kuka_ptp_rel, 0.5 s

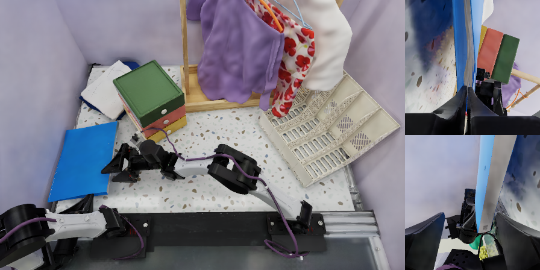R joints 68 144 98 34 -21 88, 165 346 99, 2 98 -20, -5 -20 -98, 73. L joints 119 114 33 -70 60 50, 91 418 70, 97 4 -24, 22 25 94, 3. Camera -157 31 973, 48 -1 -88, -1 -100 1

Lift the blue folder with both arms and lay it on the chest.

R: PTP_REL {A1 -0.34, A2 -3.36, A3 -1.97, A4 -0.04, A5 -1.13, A6 -0.24}
R: GRIP(74.2)
L: PTP_REL {A1 -0.87, A2 1.36, A3 1.78, A4 0.11, A5 0.78, A6 -0.98}
L: GRIP(0.0)
